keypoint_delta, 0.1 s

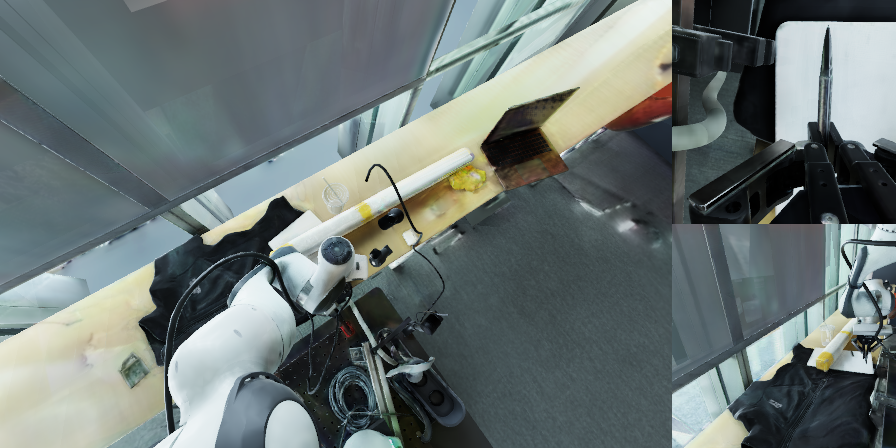R 12 924 123, -1 100 -5, -70 3 72, 8. Camera 986, 2 94 33, 100 -2 0

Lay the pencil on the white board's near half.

R504517516496501516508500504
